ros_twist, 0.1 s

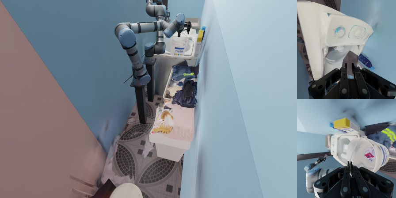R 356 105 1207, -3 77 -64, 7 -64 -77, 5. L 132 845 1101, 60 -37 -71, 79 17 58, 19. Camera 440 -1329 1738, -20 66 -73, 97 26 -4

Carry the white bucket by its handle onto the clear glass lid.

right_twist: {linear: {x: 0.090, y: 0.288, z: 0.037}, angular: {x: -0.02, y: -0.02, z: 0.07}}
right_gripper: {position: 0.000}
left_twist: {linear: {x: 0.000, y: 0.000, z: 0.000}, angular: {x: 0.00, y: 0.00, z: 0.00}}
left_gripper: {position: 0.000}
